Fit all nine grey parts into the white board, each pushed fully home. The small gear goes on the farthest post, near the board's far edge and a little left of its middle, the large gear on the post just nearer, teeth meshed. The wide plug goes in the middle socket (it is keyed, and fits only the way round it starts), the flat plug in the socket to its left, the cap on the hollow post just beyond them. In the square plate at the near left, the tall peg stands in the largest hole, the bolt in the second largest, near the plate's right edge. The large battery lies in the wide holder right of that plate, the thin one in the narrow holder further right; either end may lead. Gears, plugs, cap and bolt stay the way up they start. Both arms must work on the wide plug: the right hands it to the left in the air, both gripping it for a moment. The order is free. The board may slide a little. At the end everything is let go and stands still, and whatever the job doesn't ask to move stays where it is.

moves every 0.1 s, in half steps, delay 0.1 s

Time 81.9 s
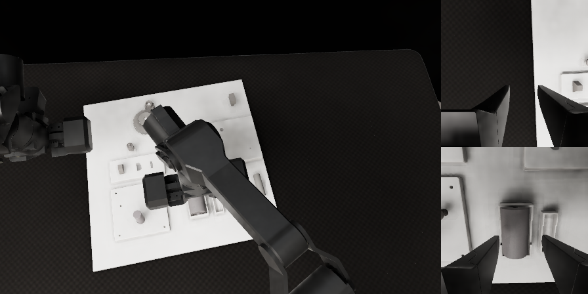C565 R491682308498600506598501519042 L420666325496597526599500514028

R619514530496496498500
R612526528496496498491
R598522524498498498491
R565514515
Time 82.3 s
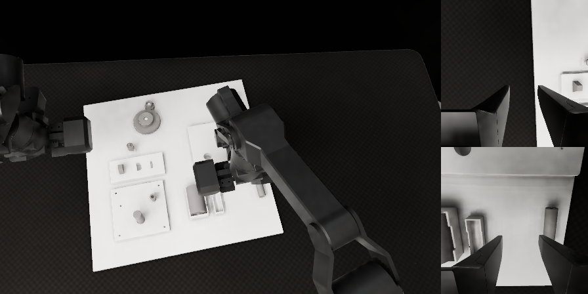C565 R514683314500600504598500521032 L420666325496597526599500514028

R545510511
R520504504
R506500503
hold
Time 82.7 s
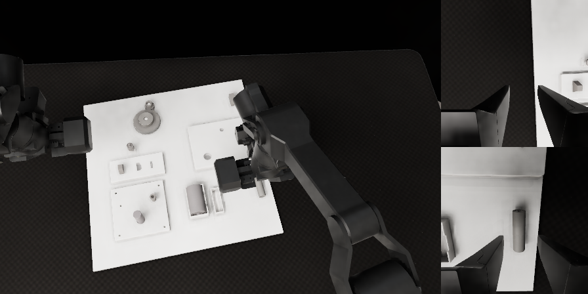C565 R521685316499600504598500521033 L420666325496597526599500514028

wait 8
R500512498500498500500
R500524498
R500528500
R498524500
